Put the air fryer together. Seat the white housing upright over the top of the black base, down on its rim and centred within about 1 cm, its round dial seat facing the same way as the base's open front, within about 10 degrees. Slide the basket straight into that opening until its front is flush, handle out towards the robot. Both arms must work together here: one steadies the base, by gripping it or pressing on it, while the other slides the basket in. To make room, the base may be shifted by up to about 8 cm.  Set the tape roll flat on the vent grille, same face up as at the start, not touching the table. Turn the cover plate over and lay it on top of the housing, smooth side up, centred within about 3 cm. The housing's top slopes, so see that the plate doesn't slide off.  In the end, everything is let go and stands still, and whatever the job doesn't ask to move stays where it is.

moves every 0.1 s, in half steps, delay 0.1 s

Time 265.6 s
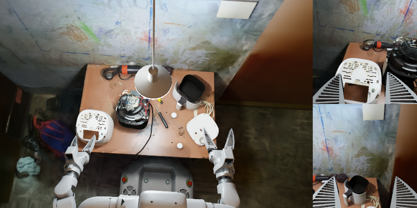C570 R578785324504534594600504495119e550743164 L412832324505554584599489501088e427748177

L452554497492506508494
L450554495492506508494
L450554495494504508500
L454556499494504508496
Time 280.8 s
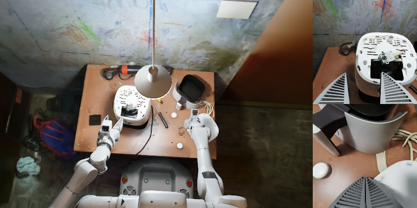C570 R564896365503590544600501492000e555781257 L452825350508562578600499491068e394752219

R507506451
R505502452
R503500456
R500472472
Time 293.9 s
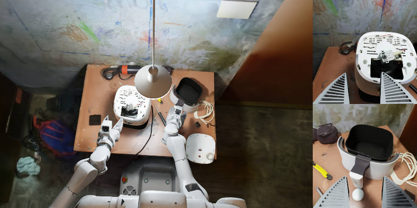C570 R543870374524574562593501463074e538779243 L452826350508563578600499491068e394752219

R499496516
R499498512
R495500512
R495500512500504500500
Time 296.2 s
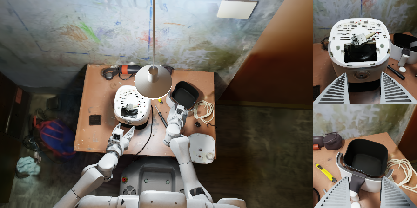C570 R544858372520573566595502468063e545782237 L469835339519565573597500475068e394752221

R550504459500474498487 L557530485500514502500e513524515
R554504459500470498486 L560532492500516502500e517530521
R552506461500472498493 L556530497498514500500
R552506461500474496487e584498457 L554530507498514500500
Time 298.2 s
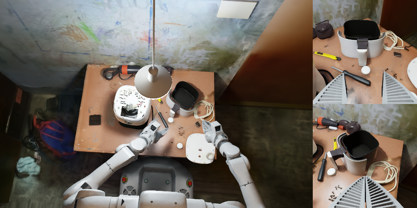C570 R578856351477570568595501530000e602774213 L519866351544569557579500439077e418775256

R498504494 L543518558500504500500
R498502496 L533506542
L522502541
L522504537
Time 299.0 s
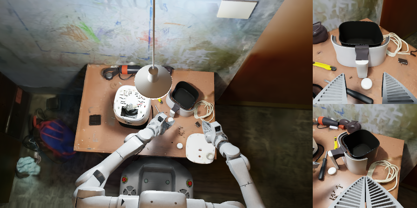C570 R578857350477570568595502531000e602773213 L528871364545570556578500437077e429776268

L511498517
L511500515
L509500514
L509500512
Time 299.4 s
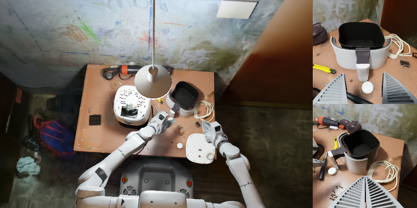C570 R578857350477570568595502531000e602773213 L530872367545570556578500437077e431776271

L509500512
L509498510
L506496508
L504498504
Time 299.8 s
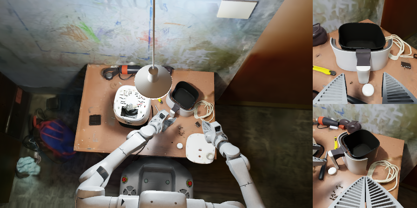C570 R578857350477570568595502531000e602773213 L531872368545570556578500437077e432776272

hold
hold
L504498502
hold
hold
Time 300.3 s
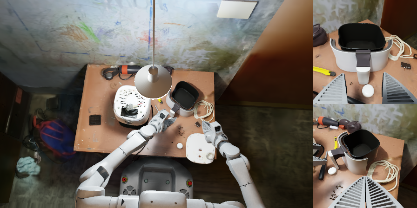C570 R578857350477570568595502531000e602773213 L531872368545569556578500437077e433776272

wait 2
L506508506
L511518513
L520530525
L524538535
L528536536
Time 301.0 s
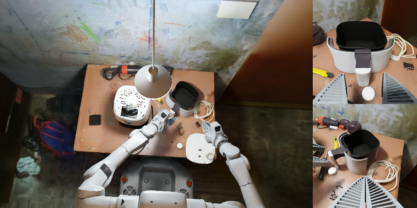C570 R578857350477570568595502531000e602773213 L534877371545570556578500437077e437776276

L526530533
L519518523
L515516519
L513516517
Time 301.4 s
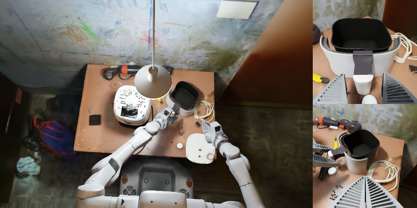C570 R578857350477570568595502531000e602773213 L538883376545570556578500437077e445774281

L513514515
L511510513
L509506510
L506506508
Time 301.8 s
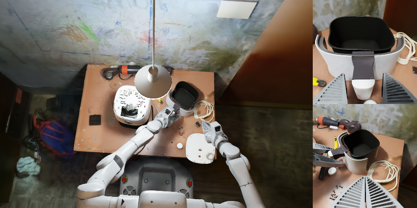C570 R578857350477570568595502531000e602773213 L540886379545569556578500437077e451773285

L506506506
L506506508
L506506508
L504506508
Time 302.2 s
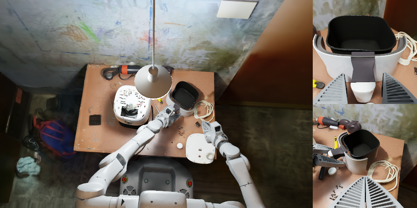C570 R578857350477570568595502531000e602773213 L541887380545569556578500437077e453772286

L504502504500502500460
L502500502500502500460
L500498502500500500460
L498500500500500500460
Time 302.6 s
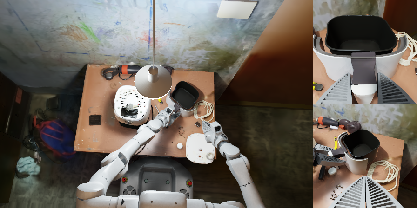C570 R578857350477570568595502531000e602773213 L541888381546569555577500436054e455771288

L498500500500500500460
L500500500500498500460
hold
hold
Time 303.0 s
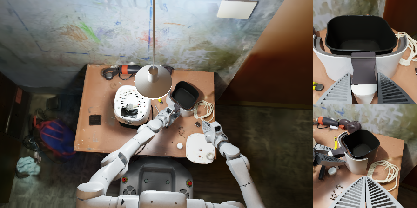C570 R578857350477570568595502531000e602773213 L541888381546569556577500437054e455771288

hold
hold
L500486500
L500472500
L500450502
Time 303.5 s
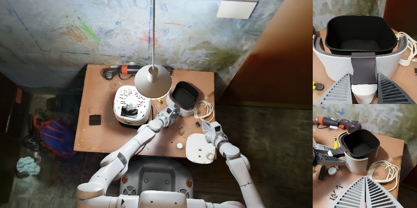C570 R578857350477570568595502531000e602773213 L541886381545570556578500437054e453771287

L498438500
L493444476
L485458451
L480484429
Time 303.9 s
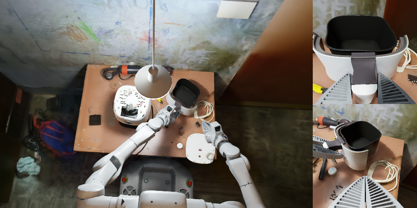C570 R578857350477570568595502531000e602773213 L541875378545569556578500437054e445774282

L477496423500498500490
L477502421
L487502445
L485502447498498500490e481514451
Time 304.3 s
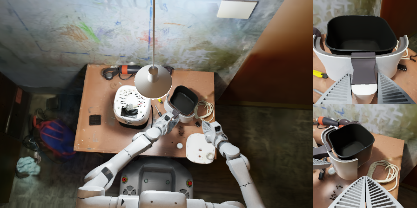C570 R578857350477570568595502531000e602773213 L537873365545569556578500438054e436778270

L480498441e476514439
L479502423
L485504445
L479502449500498500490
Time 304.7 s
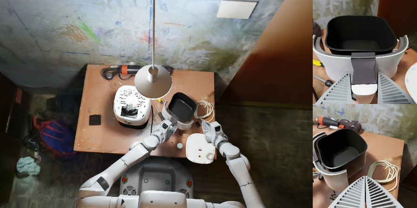C570 R578857350477570568595502531000e602773213 L534873353544570556579499438054e432780260

L475498443
L472502430
L479500455
R490504503500496500500 L475500457
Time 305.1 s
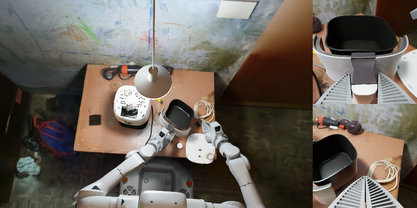C570 R578857350477570568595502531000e603773213 L529874342544570556579499439054e426780251

R480506505500492500500 L469496448
R479504511502490500500 L464502432
R489498513504494500500 L475502455
R477502515504488500500 L473502458
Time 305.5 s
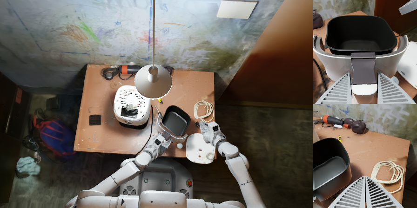C570 R574858350474570566594502535000e603774215 L524874332544570556579499439054e420778243

R459506518502482500500 L465498452e471484452
R454504527504480500500 L458502438e465478444
R473498524504486500500 L477502451
R469500524504484500500 L475502451
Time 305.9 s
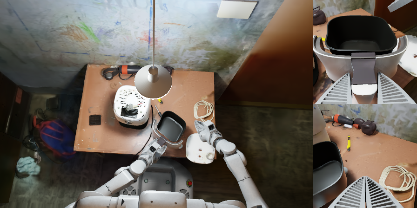C570 R567860352466569563589503545000e604774220 L517874322543570557580500439054e414774235

R453506525504478500500 L465498450
R444506529506476502500 L458502436
R470498528506486500500 L471502456
R466500528504486500500 L468502460
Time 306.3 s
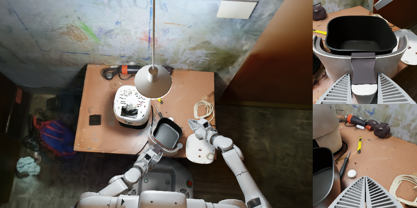C570 R558862355457568559582502557000e604775227 L511875312544570556579499439054e408770229

R447508525502480500500 L457500458
R442506534504478502500 L449502447500498500490
R444504539506484502500 L443504451500494500490
R440506538506486502500 L439504458500492500490
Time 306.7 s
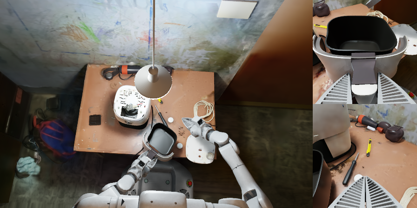C570 R548865358450568554574502567000e602777234 L502875305543570557580500440054e403764224

R440508534504488502500 L439506460500492500490
R444508535504492500500 L434508468500492500490
R442510536502494500500 L430508476500490500490
R440510534 L427508480500488500490e488472469
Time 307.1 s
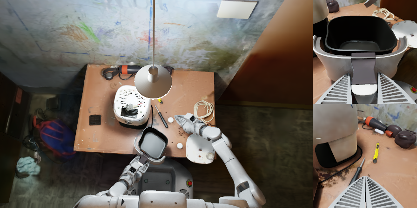C570 R536869362446567551569502572000e596779242 L489876299539569560584500445054e398757220

R444510535 L429510484498486498490e492474468
R444512531 L431510484498486498490
R446514531 L429508488500486498490
R463506524 L452506495500490500490
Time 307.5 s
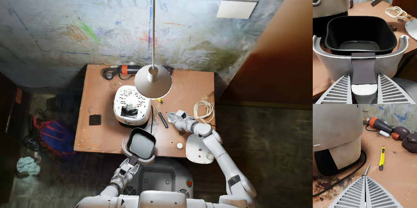C570 R525872367445567550569502573000e588781249 L474878297533570564589500454054e396752215

R458506527 L456506499500490500490
R446514531 L446506509500486500490
R442514532 L444506509500486500490
R442510534 L469506522500490500490
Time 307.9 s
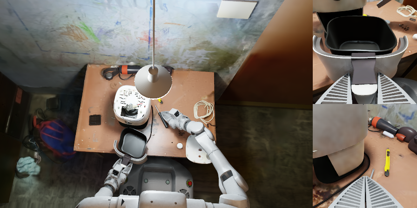C570 R516876371445567550569502573000e580782254 L464879298528570566592500461054e395750214

R440512534 L488504533500492500490
R442510532 L494502540502492500490
R465502524 L498500528e510512495
R475498518 L500500528502496498490
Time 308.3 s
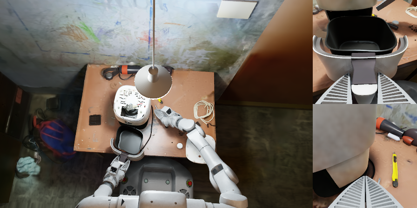C570 R506879375445567550569503573000e571781260 L461880302524570567594500466054e396752214

R479502513 L504502532500496500490
R477502511 L504502536
R481500511 L504500534502496500490
R486498509 L505500522
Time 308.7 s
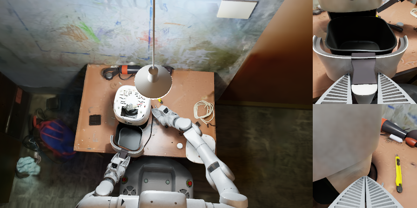C570 R502880377445567550569503573000e568781263 L461881308522570568595500468054e398754214

R486496505 L503500510
R486496503
R486498501
R488498499
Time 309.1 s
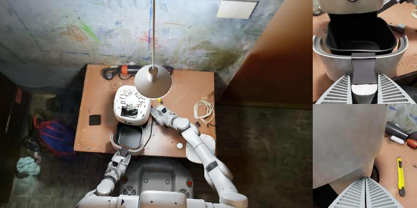C570 R500880377445566550569502573000e566780263 L461881310522570568595500469054e398755215

R490500499
R488502499e484500497
R488502497
R490502493
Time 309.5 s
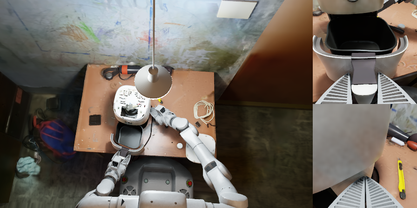C570 R498879378445566551569501573000e564780263 L461881310522570568595500469054e398755215

R494502492
R496502494
R496502494
R496502494
R496502496
R496502496
R496500496
R496500496 L500500506
R496502496 L501502514
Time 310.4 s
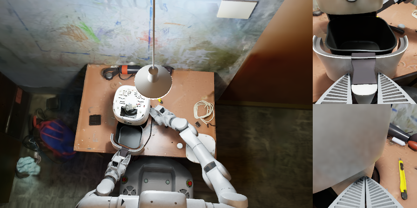C570 R498879377445566551569501572000e564781263 L461881310522569569595500469054e398756215

R496502496 L501504524502498498490
R496500496 L502504528
R496500496 L506502536
R498502496 L508502540502502500490
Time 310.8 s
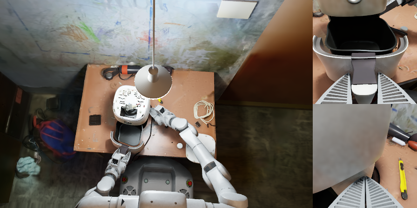C570 R498879377445566551569501572000e564781263 L461881315521569570596500471054e399758217

R498502496 L509502544
R496500496 L507500548
R496500496 L509500550
R496502496 L511500547
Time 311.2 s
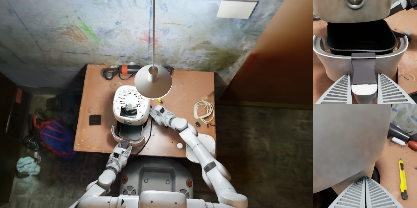C570 R498879377445566551569501573000e564781263 L462881323522568570595500470054e401761221

R498502498 L511500547
L509500550
R498500498 L509500550e515520517
L509500548e517520517
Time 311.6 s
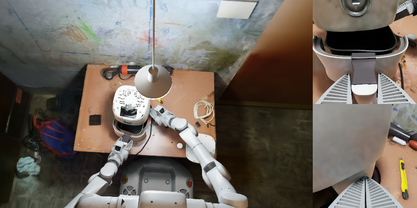C570 R497880377445567551569501573000e564781263 L464882332522568570595500470054e402764226

L509498544
L508498540
L508498532
L508502526
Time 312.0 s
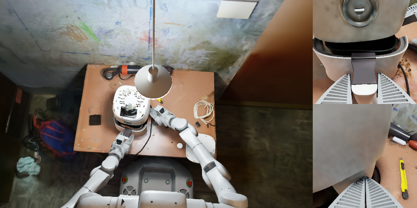C570 R497880377445567551569501573000e564781263 L465881341522568570595500470054e405767229

L505502522
L505502520
R498498500 L505502514
L505502510
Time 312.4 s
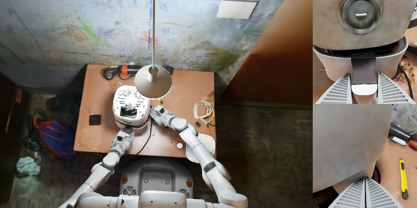C570 R497880377445567551569501573000e564781263 L466882345522568570595500470054e406768232

L505502510
L504502508
L502504508
L502504508
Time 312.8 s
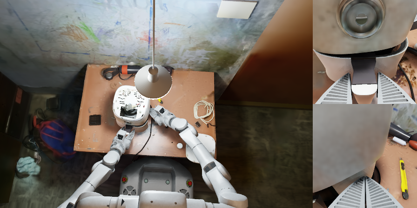C570 R497880377445567551569501573000e564781263 L466882347522568570595500470054e406769233

R498500500 L504504508
L504502504
L504502500
L504500498
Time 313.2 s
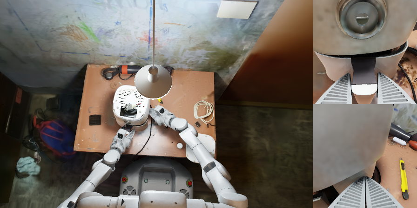C570 R497880377445567551569501573000e564781263 L466882348522568570595500470054e407769234

L504500498
L504500498
L504500498
L504500498
hold
L504500500500500500525
L504500500500500500525
L504500500500500500524
L496502500500500500506
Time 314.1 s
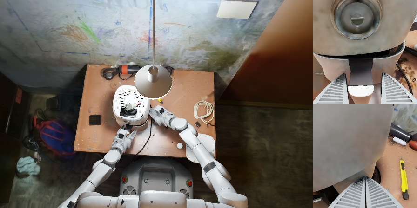C570 R497880377445567551569501573000e563781263 L468882348522568570595500470074e407770234

L496502500
L494502500
L494502500
R512496501 L494500500
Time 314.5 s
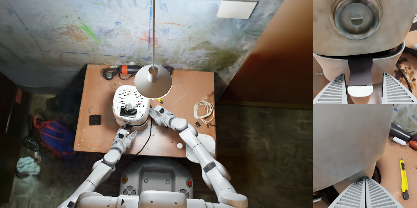C570 R497880377445567551569501573000e564781263 L468882348523568570595500470077e407769234

R526492500 L494500498
R546486499 L487480477
R562486498500502500500 L482458459
R556488497 L485464447
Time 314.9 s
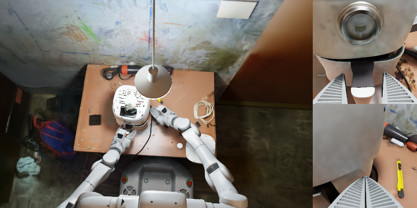C570 R501877377444566551568501574000e568781260 L466878347523567571595499470077e405767232

R565476488502506502500 L482462435
R577460479504510506500 L478452427
R580462471504510506500 L492458426
R572468470504508504500 L504470432496504502500
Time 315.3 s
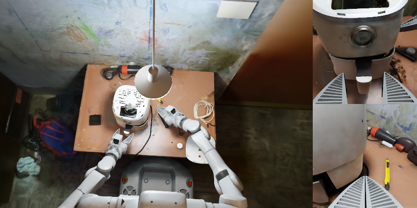C570 R513869375444562555570501571000e577783253 L463867338523566571595500470077e399759224

R559474476502506502500 L505480448496504502500
R555476481502508502500 L530496458494510502500
R557472483502508504500 L556508465494514502500
R559472478502508504500 L566510472496516504500e514520503
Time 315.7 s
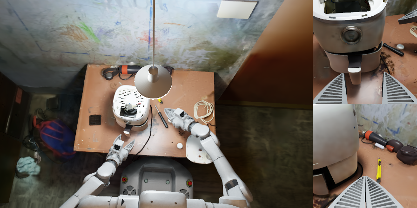C570 R523862371444559559573501568000e586783243 L468864328526568568594499465077e396755220

R539484486 L535504490500508504500e512516499
R533484486502504502500 L541506490498508500500
R543472487504506504500 L557508485498514502500
R553466485504506504500 L569508482498516504500
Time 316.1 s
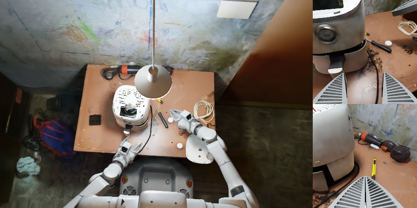C570 R531858368445557562575501566000e591782237 L479865324530570565591500458077e398758222

R537480486 L546504491498510502500
R537478486502504502500e510496469 L544504493498510502495
R543470485504506504500e512494463 L557508487498514502495
R547470481504506504500 L569508484498516502500
